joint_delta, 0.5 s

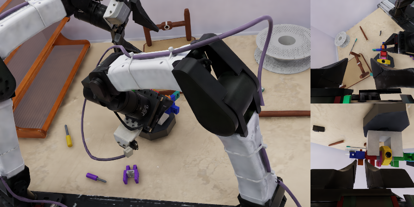R joints 64 108 86 -72 33 -86, 255 -59 143, 45 -31 -84, 50 87 -5, 26. L joints -26 112 112 -53 61 79, 367 -22 266, -15 -91 -39, -84 32 -43, 77. Camera -250 -196 701, 65 21 -73, 14 -98 -16

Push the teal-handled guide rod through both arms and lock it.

R482470570427482502499 L500500500500500500501
